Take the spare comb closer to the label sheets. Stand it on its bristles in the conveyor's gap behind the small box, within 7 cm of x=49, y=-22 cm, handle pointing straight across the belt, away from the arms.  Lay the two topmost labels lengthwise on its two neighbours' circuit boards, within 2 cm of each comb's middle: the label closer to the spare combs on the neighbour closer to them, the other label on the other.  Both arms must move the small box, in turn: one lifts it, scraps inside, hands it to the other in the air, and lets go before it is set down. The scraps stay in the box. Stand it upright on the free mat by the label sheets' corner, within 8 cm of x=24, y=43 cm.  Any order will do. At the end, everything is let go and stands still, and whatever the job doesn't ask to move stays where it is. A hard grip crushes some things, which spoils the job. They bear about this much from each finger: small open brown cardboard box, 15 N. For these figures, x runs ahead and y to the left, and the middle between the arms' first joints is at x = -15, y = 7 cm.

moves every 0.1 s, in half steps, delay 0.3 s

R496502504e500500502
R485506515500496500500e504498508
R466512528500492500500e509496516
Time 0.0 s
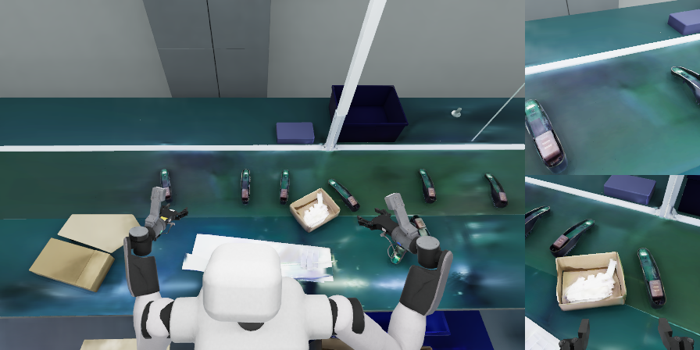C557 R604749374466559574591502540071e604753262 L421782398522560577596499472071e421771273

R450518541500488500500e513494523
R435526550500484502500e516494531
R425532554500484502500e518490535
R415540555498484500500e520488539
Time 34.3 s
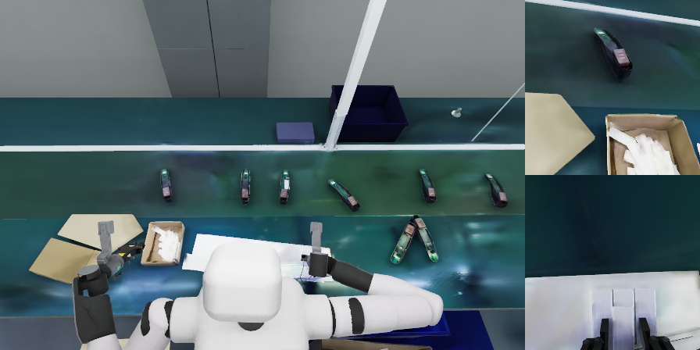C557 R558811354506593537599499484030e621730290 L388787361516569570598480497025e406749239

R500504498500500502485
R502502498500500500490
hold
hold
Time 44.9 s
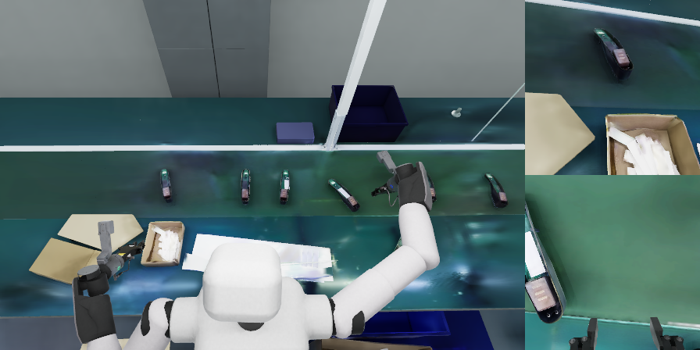C557 R640784412505597525599492511054e614703321 L388787361516569570598480497025e406749239

R558520399486532507500e518484463
R547522403488530507500e516488463
R537522410488528507500e514492465
R526520422490522507500e512494471
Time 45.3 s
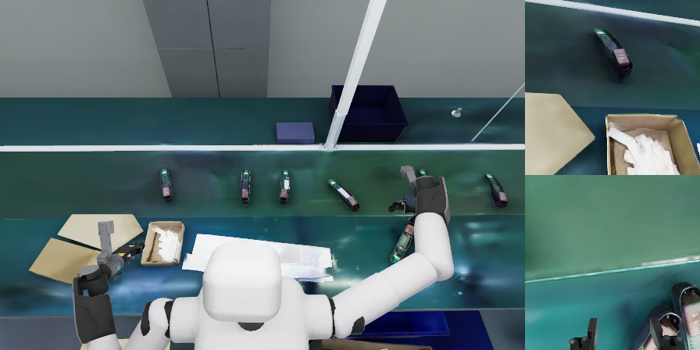C557 R654787392506599514599496487054e619698313 L388787361516569570598480497025e406749239

R516518437492518506500e509496477
R511512453494512504500e507498482
R507506474496508502500e503500490
R501502490e502500496
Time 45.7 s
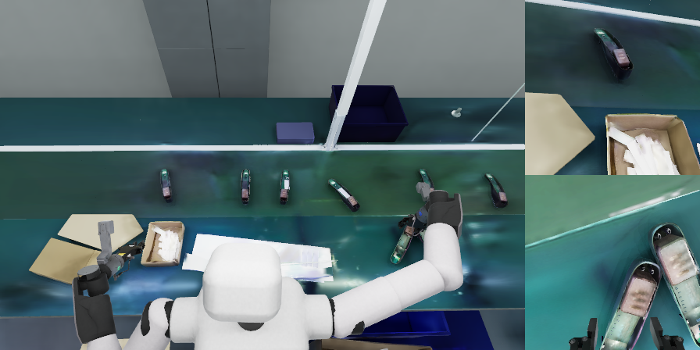C557 R661792375503600506595499469054e621697307 L388787361516569570598480497025e406749239

hold
hold
hold
hold
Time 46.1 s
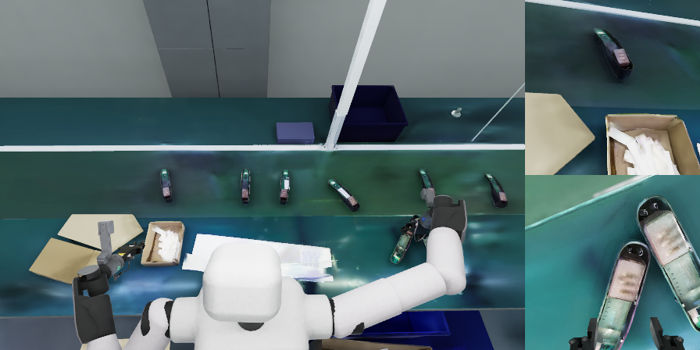C557 R662793370501600503594500465054e622697305 L388787361516569570598480497025e406749239

R498512504500512500500
R498522508500526500500
R502528506498528500500
R502528504498526498500
R504530502498516498500e500528504
R502530500e500530502
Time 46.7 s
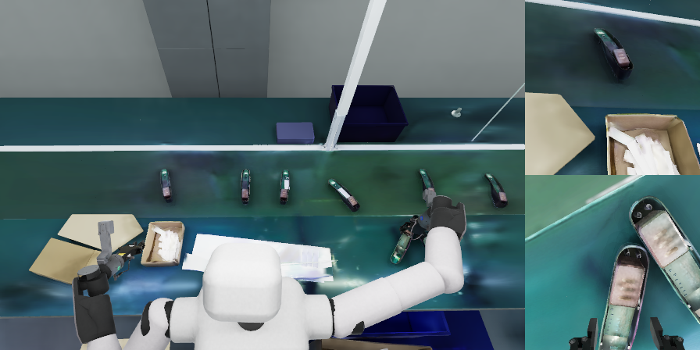C557 R661795371501600504589501453054e622698306 L388787361516569570598480497025e406749239

R500532498
R502532494
R500524500
R500520500
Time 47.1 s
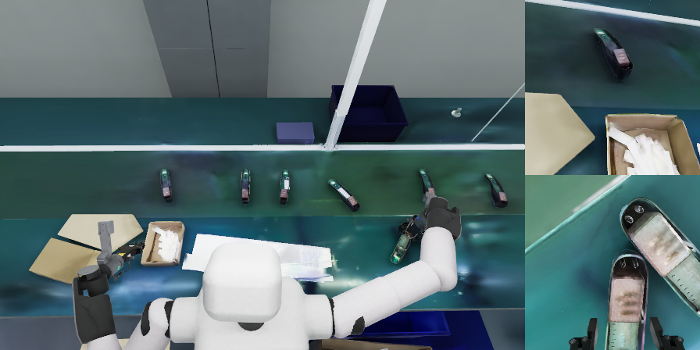C557 R662801372502600503584500445054e621702309 L388787361516569570598480497025e406749239

R500510500500498500460
R500504498500498500460
R500502500500500500460
R500502500500500500462
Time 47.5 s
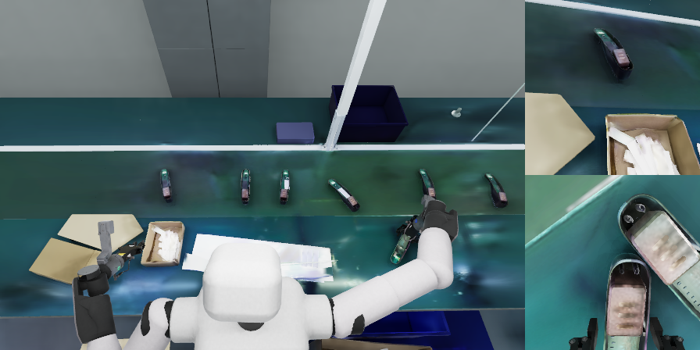C557 R662805372502600503584500445048e620704310 L388787361516569570598480497025e406749239

R500502500500500500462
R500502500500500500462
R498490500
R496478502
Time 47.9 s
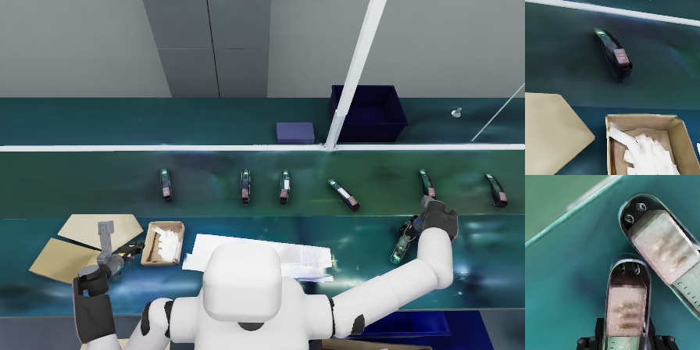C557 R662805372501600503584500446040e620704310 L388787361516569570598480497025e406749239

R494470504
R494468508
R494468506
R494468506
R494468508
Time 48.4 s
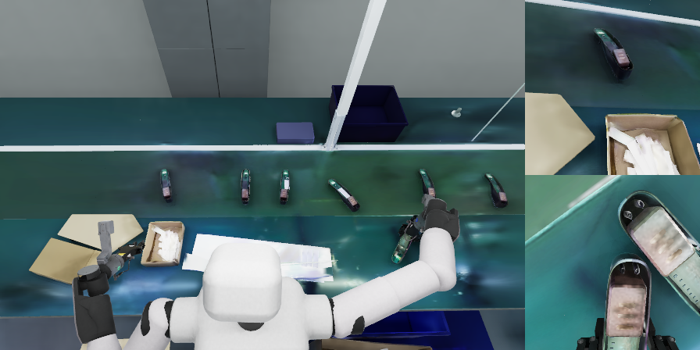C557 R661802371502600502584499446040e621703308 L388787361516569570598480497025e406749239

R494468508
R492468506
R492468506
R494468506
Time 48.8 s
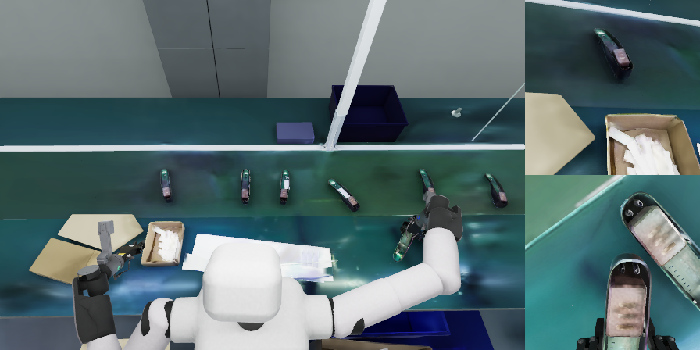C557 R660796372502600502584499446040e622701306 L388787361516569570598480497025e406749239

R494468506
R490468509502482498490
R488470509502466498490
R485472513504460500490
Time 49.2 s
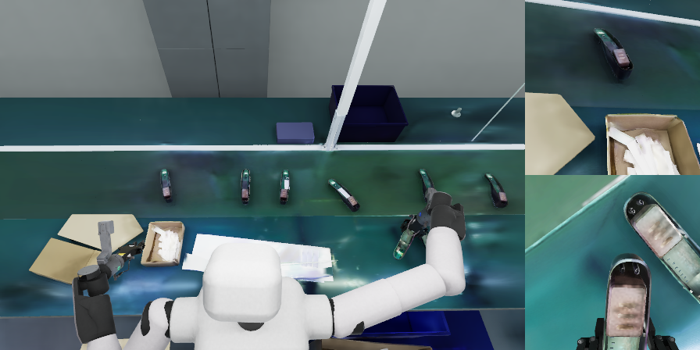C557 R659791372501600502584500445040e622697305 L388787361516569570598480497025e406749239

R487484511504476504490
R492494506
hold
hold
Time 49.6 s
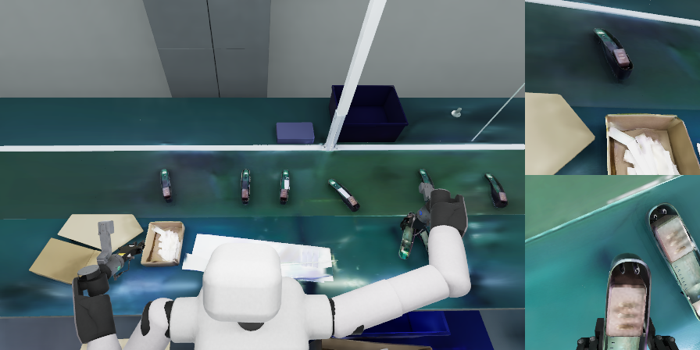C557 R657786373502600504594500465040e622694303 L388787361516569570598480497025e406749239

hold
R500496506502500498490e498498502
R503494524506494494490e496496506
R503488548509486489490e493494516
R500480570513476485490e489490523
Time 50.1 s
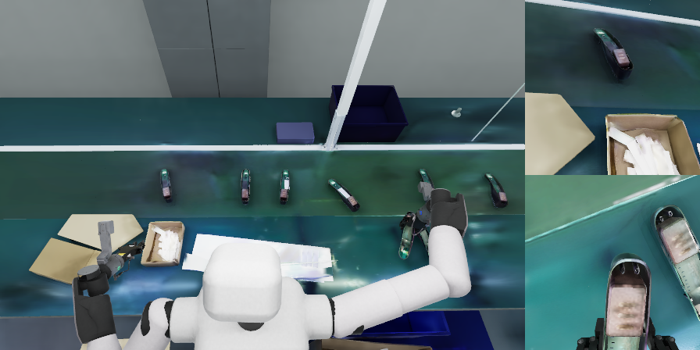C557 R657786374501600505594500466040e622694303 L388787361516569570598480497025e406749239

R491474593519468483490e488488527
R480468609523460481490e486486531
R461462622523450479490e482486537
R437458632523440479490e478486541
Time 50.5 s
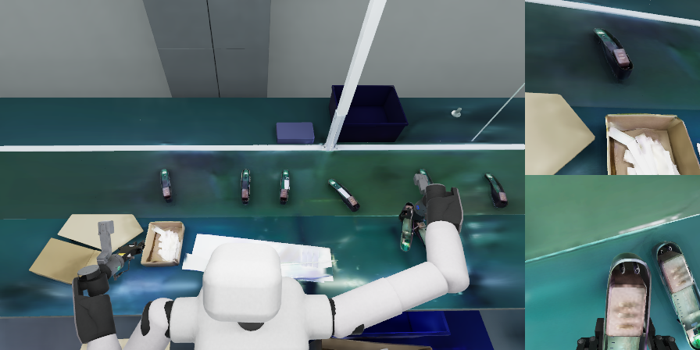C557 R658783385509599514597494478040e621693306 L388787361516569570598480497025e406749239

R409460633521430479490e475484546
R383464625517422479490e471486548
R358470610513416481490e469486548
R337480589509412481490e467488548
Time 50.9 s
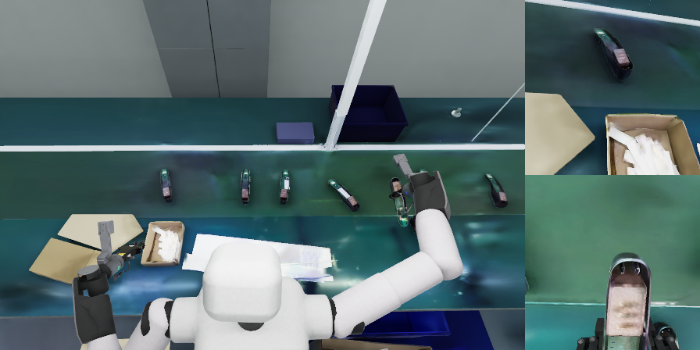C557 R649775410514592536597479514040e617690313 L388787361516569570598480497025e406749239

R325494560503408480490e463490546
R319508530495404480490e461492546
R326520504489404479490e459494546
R343528479485406477490e458496544
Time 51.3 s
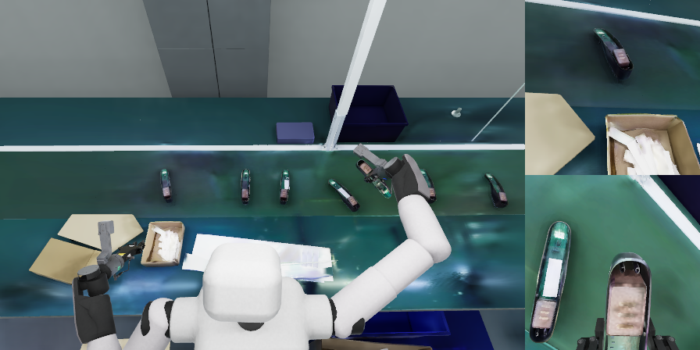C557 R620769431500587549566463565040e611687322 L388787361516569570598480497025e406749239

R363534458481408475490e458498540
R389538446480414473490e460500536
R413536443480422473490e460500534
R437534442478430473490e462502530
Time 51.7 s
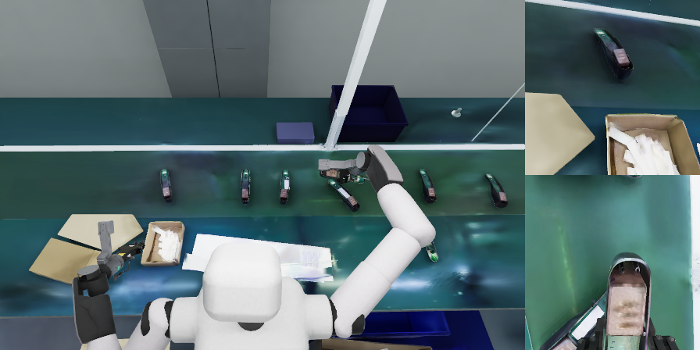C557 R587773430484592535502465594040e603686331 L388787361516569570598480497025e406749239

R457526448480438473490e465502526
R472522458485446475490e471502522
R480514467487456481490e477502517
R489510477491470486490e483502513
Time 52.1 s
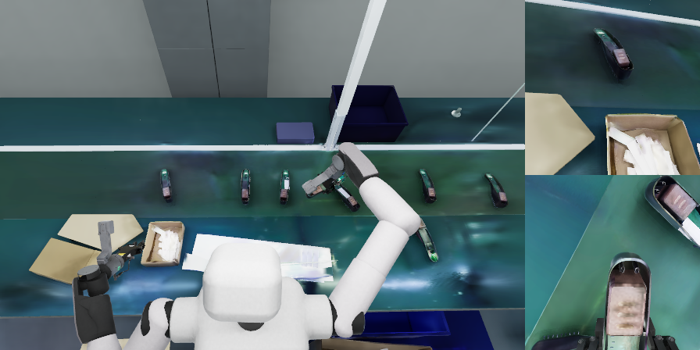C557 R572780418491599513446484582040e596686337 L388787361516569570598480497025e406749239

R493506488496484492490e490502507
R498502494498494496490e494502504
hold
hold
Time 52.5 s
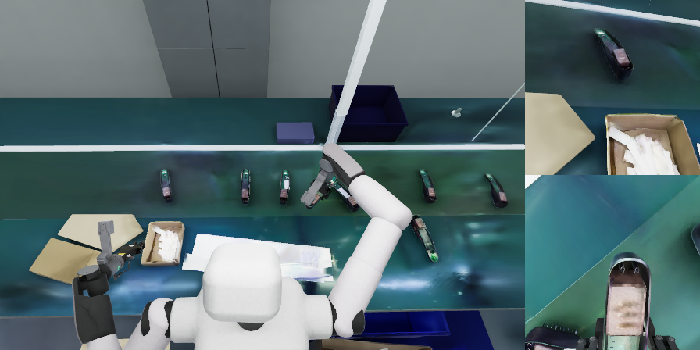C557 R569783412501600504424498565040e592686340 L388787361516569570598480497025e406749239

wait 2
R498510508500490500490
R499520514500478500490
R499524516500476500490
R499524516500478500490e495538512
R499524518500476500490e495542510
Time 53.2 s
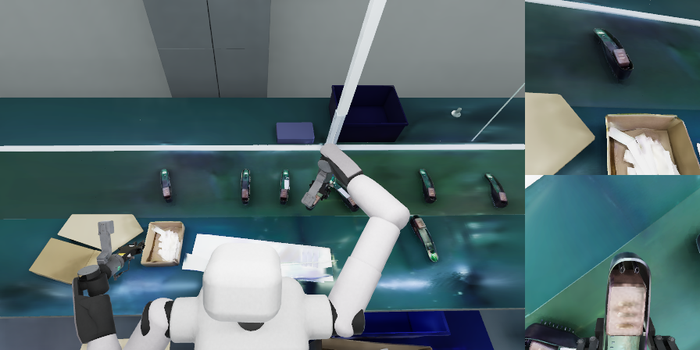C557 R568784412502600503419500559039e591687341 L388787361516569570598480497025e406749239

R497528514498478502490
R499528514498478502490
R497526516500476502490
R499526516500478500490
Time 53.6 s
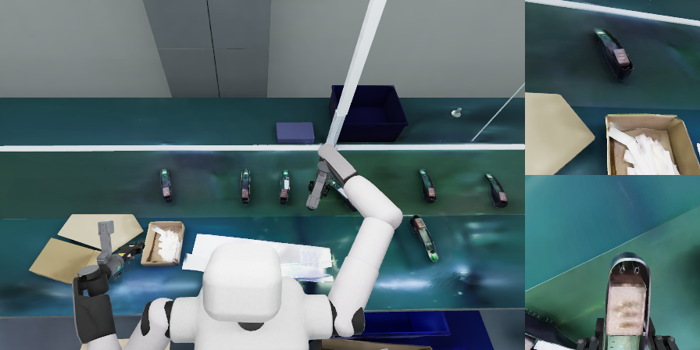C557 R568789416502600503410500543039e589693344 L388787361516569570598480497025e406749239

R499524516500478500490
R499524516500476500490
R499526516500476500490
R497526514500478502490
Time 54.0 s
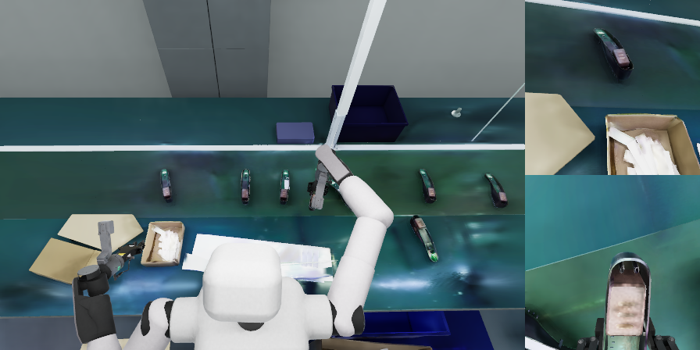C557 R568794419501600503404500527039e585698346 L388787361516569570598480497026e406749239

R497526514498478502490
R499526512498480500490
R494528508500484500490
R498530504500492500490
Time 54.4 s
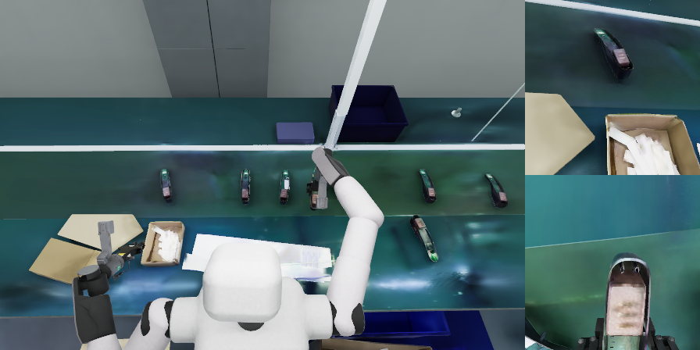C557 R569798422501600504400500508039e580703348 L388787361516569570598480497026e406749239

R502530500
R502524498
R500516500
R502512500
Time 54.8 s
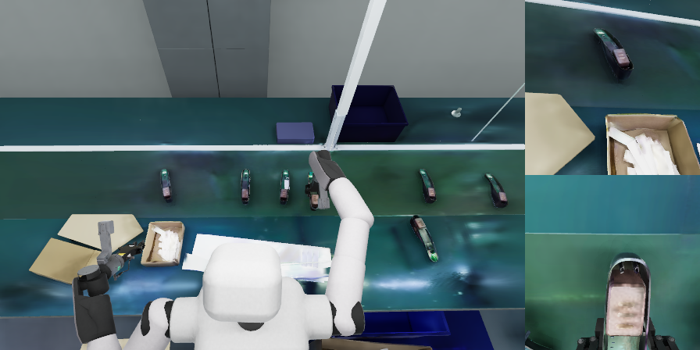C557 R568803424500600504400500499039e575708350 L388787361516569570598480497026e406749239

R502512498
R504508496498500500516
R504506496498500500516
R504506496498500498514
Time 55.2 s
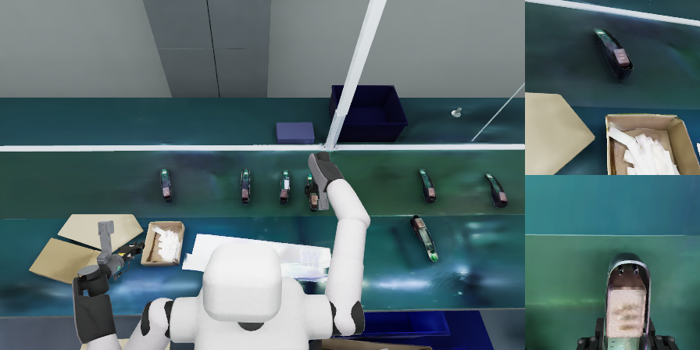C557 R568806425500600504400500499039e574710350 L388787361516569570598480497026e406749239

hold
hold
hold
hold
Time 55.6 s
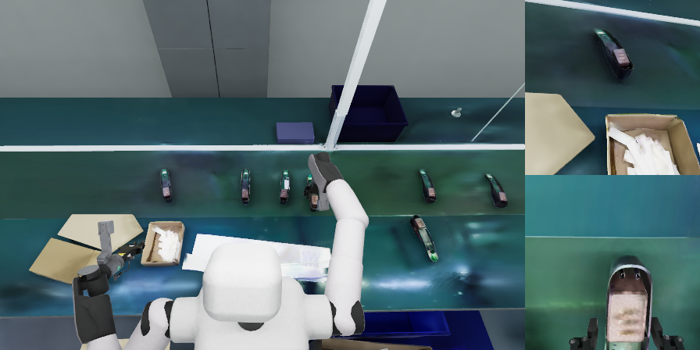C557 R568807424500600503400500499054e573711350 L388787361516569570598480497026e406749239

R500490498
R500478498
R502468502
R504468504
R504470500
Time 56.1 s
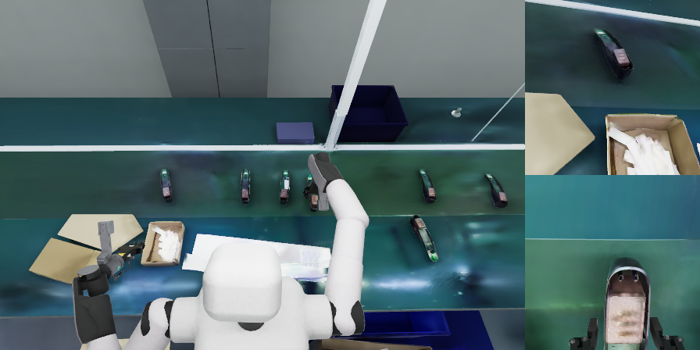C557 R568806424500600503400500499054e573710350 L388787361516569570598480497026e406749239

R504470496
R504470494
R504470492
R503472490e533476488
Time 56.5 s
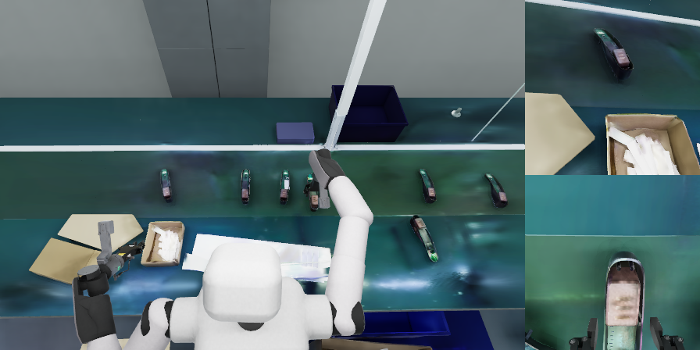C557 R568800423500600503400500499054e575705350 L388787361516569570598480497026e406749239

R501472488e533478486
R495474486
R499472488
R502482494
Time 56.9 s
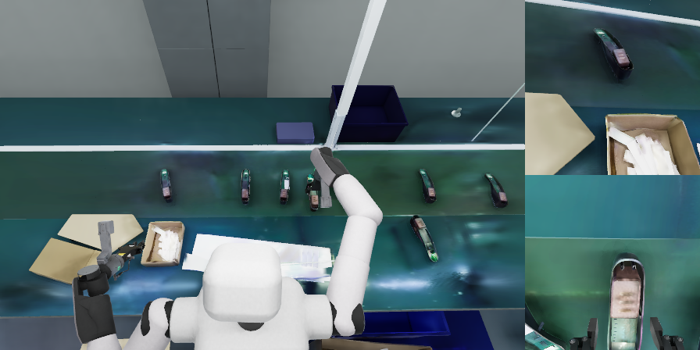C557 R568795421501600503400501499054e580700348 L388787361516569570598480497026e406749239

R502492500
hold
hold
hold
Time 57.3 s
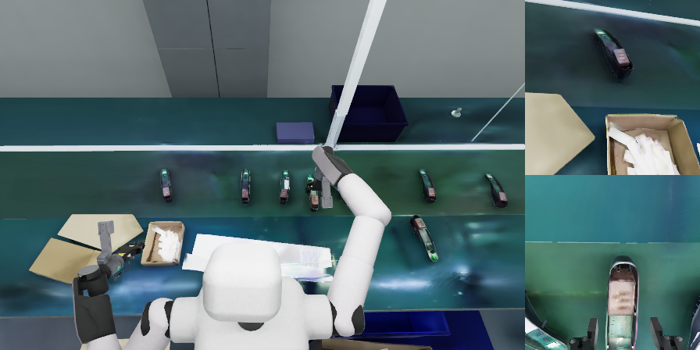C557 R568792419500600503400500499054e583696347 L388787361516569570598480497026e406749239

hold
hold
hold
hold
